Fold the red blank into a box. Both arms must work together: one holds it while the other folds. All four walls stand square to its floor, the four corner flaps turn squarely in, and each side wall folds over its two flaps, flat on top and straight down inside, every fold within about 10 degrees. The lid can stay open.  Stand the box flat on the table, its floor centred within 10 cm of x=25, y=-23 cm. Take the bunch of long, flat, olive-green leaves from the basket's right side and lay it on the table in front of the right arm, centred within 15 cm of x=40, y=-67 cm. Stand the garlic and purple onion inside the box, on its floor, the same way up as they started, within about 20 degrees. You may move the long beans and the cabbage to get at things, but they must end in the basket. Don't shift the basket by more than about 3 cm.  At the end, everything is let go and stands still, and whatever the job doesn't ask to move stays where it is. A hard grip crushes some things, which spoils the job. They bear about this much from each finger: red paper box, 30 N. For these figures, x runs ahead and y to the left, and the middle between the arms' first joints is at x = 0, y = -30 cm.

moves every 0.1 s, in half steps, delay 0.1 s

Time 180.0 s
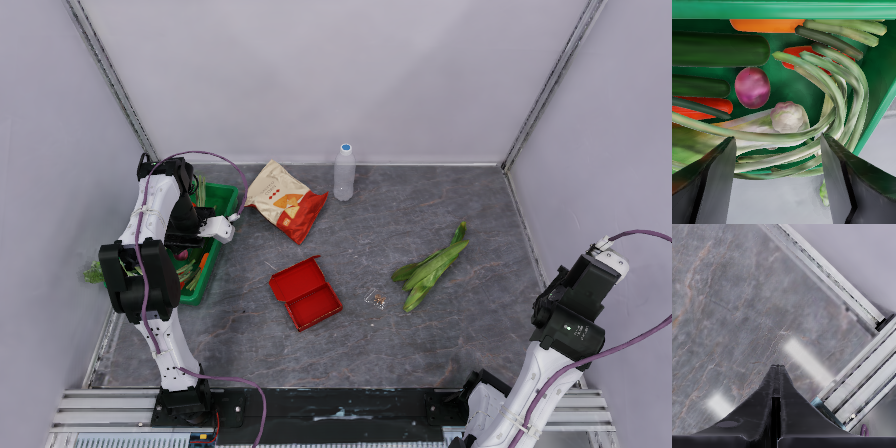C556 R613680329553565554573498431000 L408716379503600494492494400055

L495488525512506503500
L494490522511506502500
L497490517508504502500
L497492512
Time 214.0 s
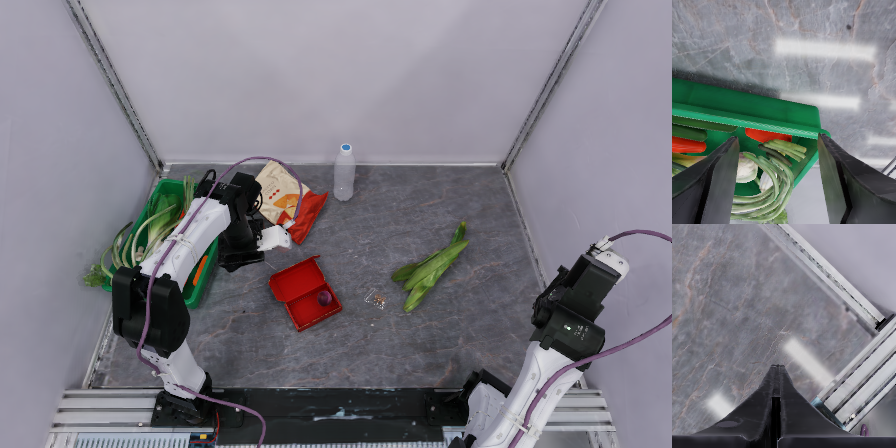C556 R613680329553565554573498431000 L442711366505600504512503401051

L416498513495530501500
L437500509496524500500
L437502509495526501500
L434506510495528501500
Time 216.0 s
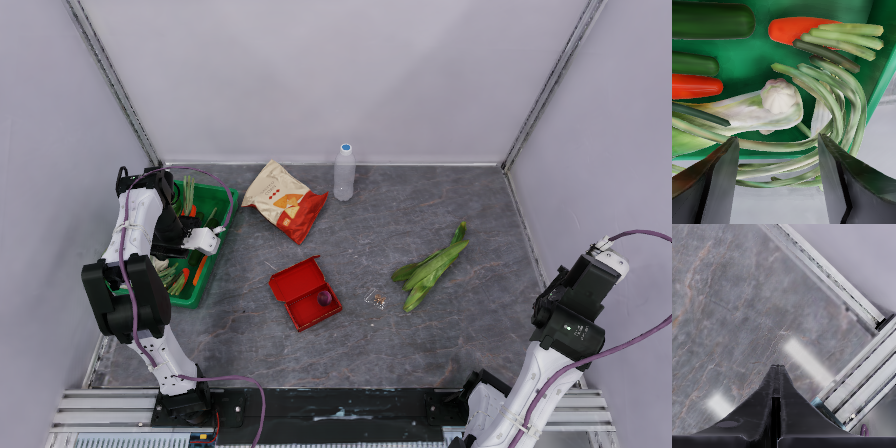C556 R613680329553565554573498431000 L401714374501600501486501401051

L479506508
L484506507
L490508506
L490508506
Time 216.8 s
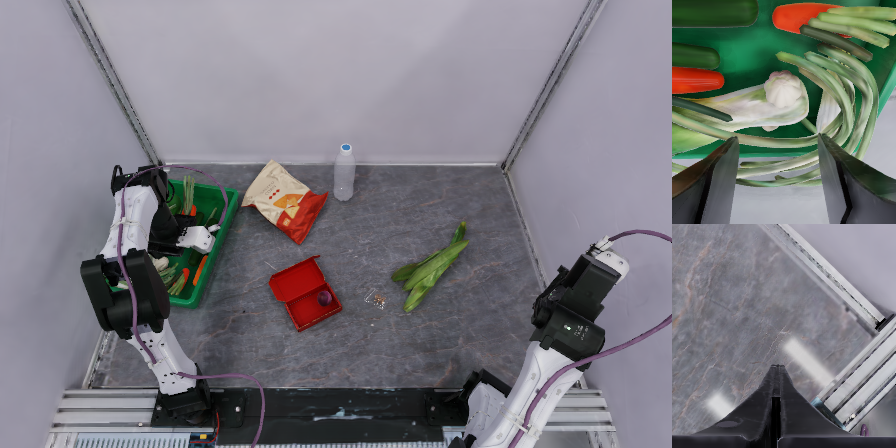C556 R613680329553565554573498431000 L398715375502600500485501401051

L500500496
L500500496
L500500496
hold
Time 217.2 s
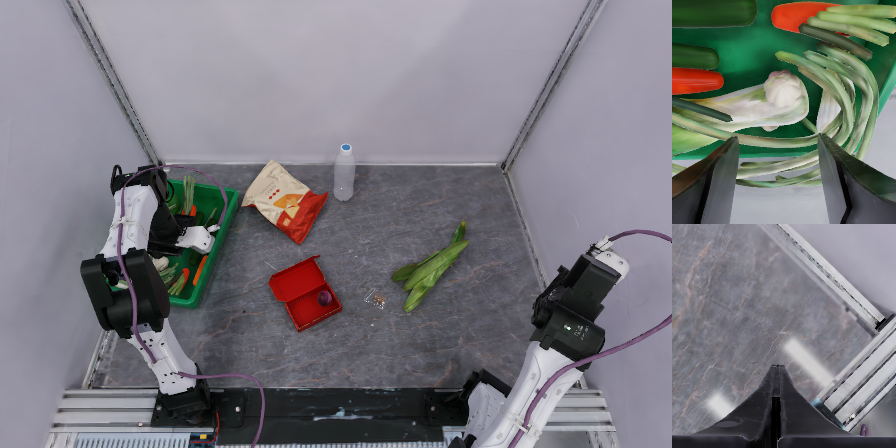C556 R613680329553565554573498431000 L398715375502600500485500401051

hold
hold
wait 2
L484510500489504510500
L465522500477508519500
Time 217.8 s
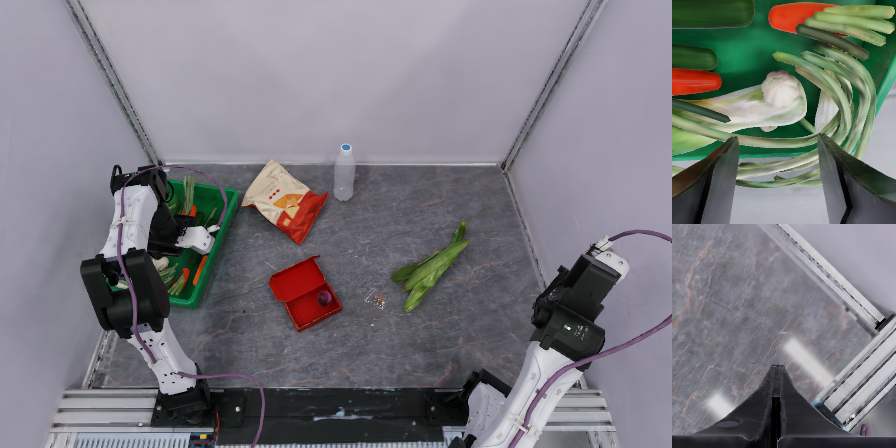C556 R613680329553565554573498431000 L398715375502600499485499401051

L462536510472510520494
L466544517472512516494
L478530517484510511500
L489510519498508508500
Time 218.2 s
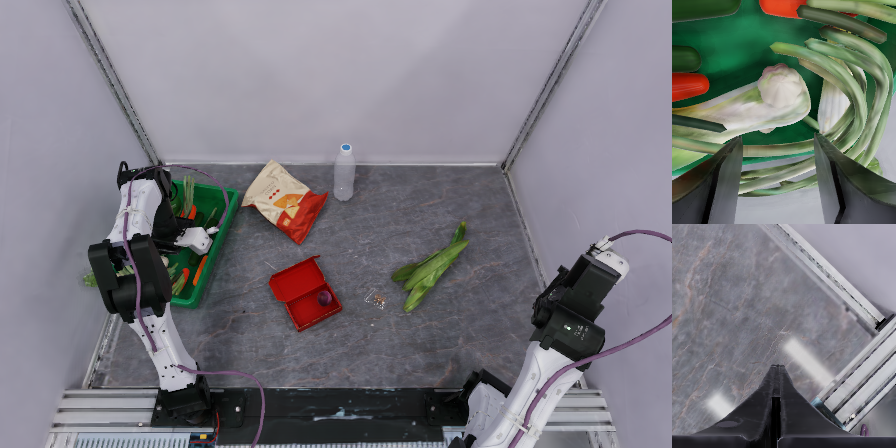C556 R613680329553565554573498431000 L393721378494599487482486403046

L492508509501506505500
L494512506504504505500
L494520506505504503500
L497526498501502503500
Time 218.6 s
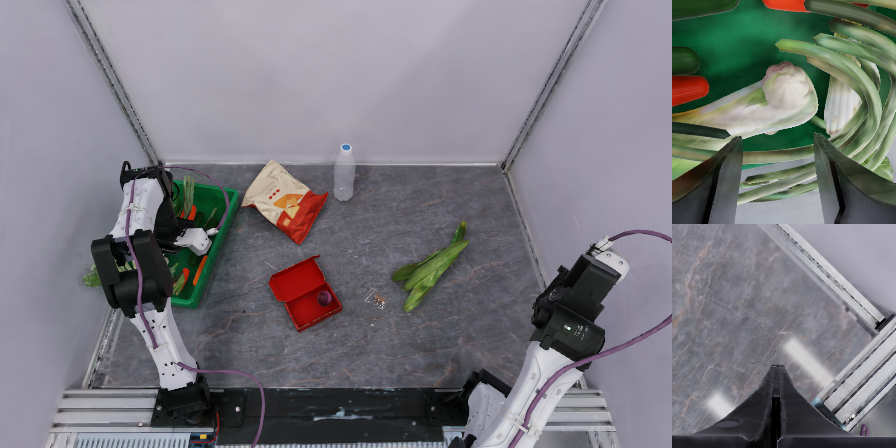C556 R613680329553565554573498431000 L391723379492599486480485403046

L497526494
L496522491
L497522489497502501500
L498522487
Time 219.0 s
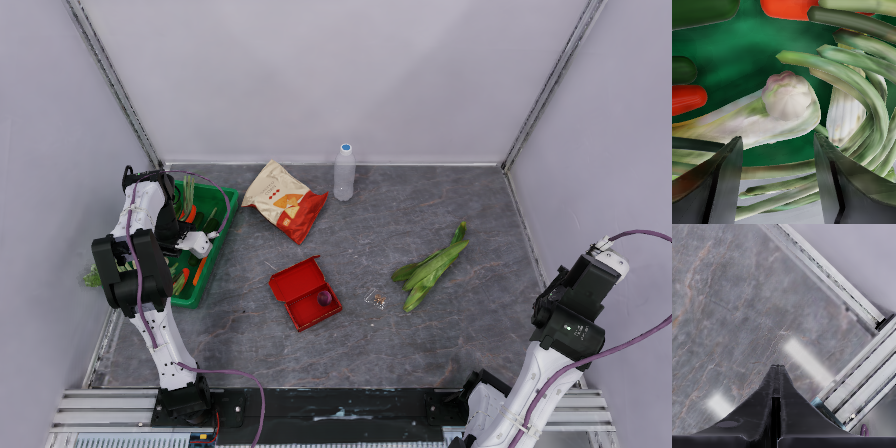C556 R613680329553565554573498431000 L391726378492599485480484403046

L497518489
L499516490
L500510493
L499504497
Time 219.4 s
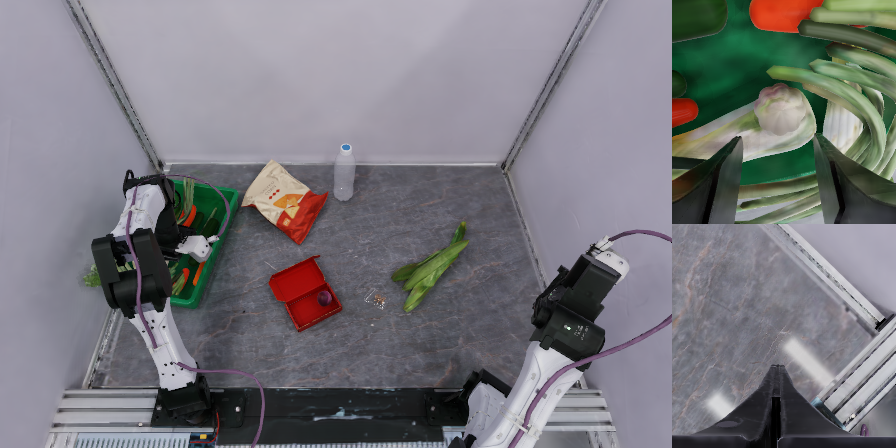C556 R613680329553565554573498431000 L391728377492598484480482404046

hold
L500502496
L500502496
hold
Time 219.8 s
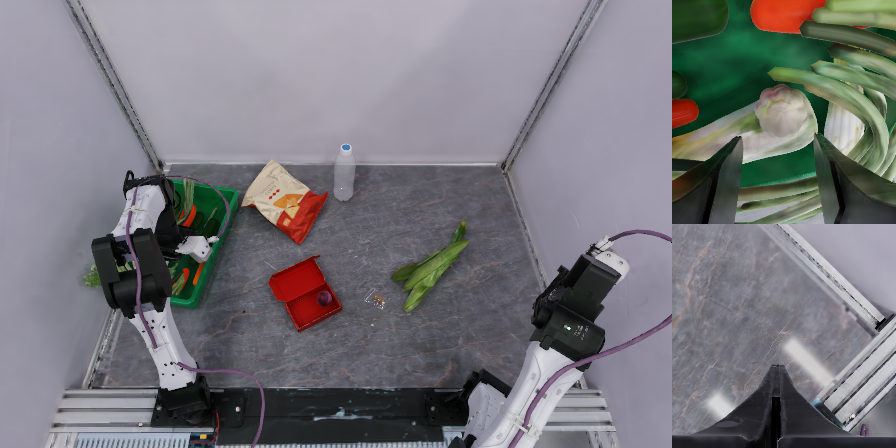C556 R613680329553565554573498431000 L391729376492598484480482404046

L500494500
L499492502
L499490502
L499490502
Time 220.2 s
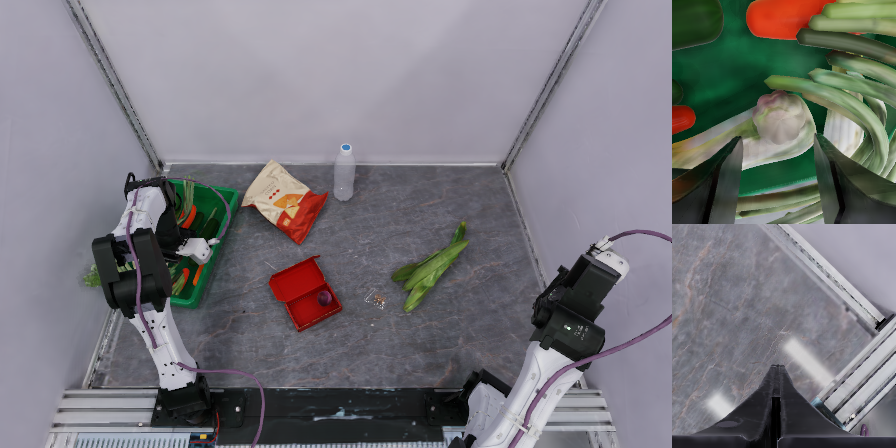C556 R613680329553565554573498431000 L391730376492598483479482404046

L500492500
hold
hold
hold
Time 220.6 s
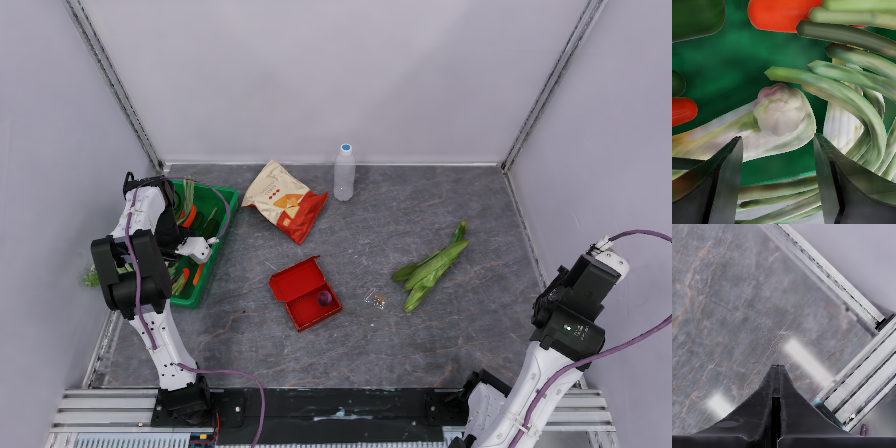C556 R613680329553565554573498431000 L390729376491598485479483404046

hold
L497514501
L495522501
L494528503500500500500
L494524503
L495526504
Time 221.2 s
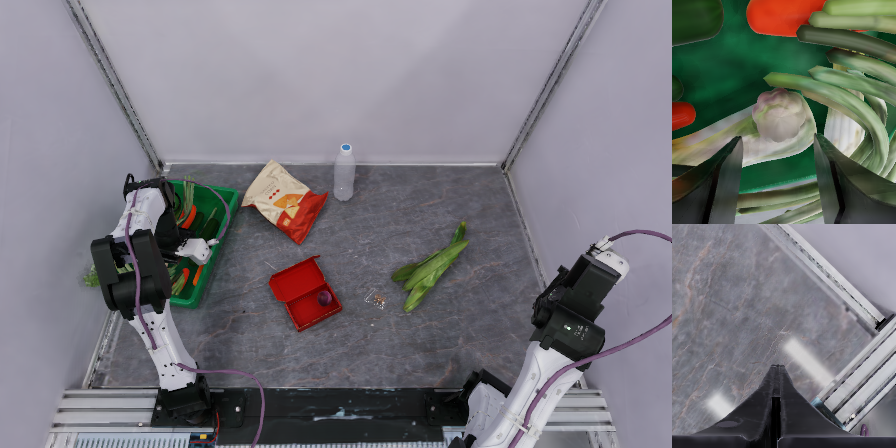C556 R613680329553565554573498431000 L390730376491598485479484404046

L496526502
L497526501
L497526498
L496526495497498498500
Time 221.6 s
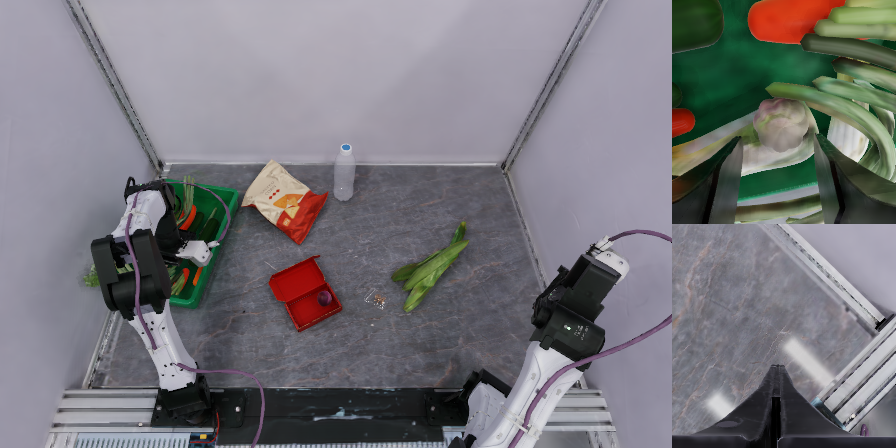C556 R613680329553565554573498431000 L390732376491599486479484403046

L497526494
L498522496
L499520497
L500516500
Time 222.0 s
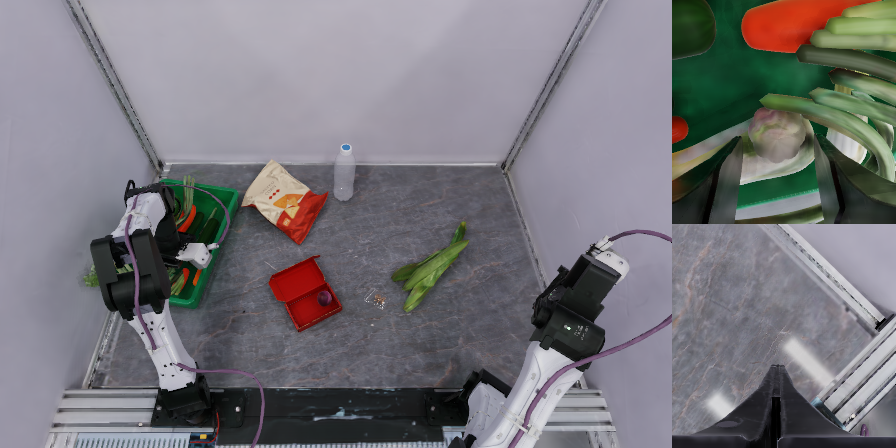C556 R613680329553565554573498431000 L389734375491599485480484403046

L500514500
L500514500
L501514498
L501514498
L501514498
L501512498
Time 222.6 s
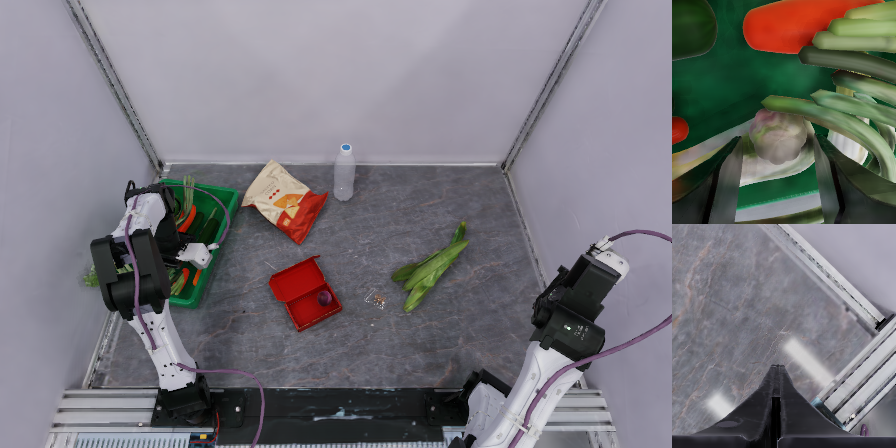C556 R613680329553565554573498431000 L389734375491599486480484403046

L501512498
L501510498
L500506500
L500506500
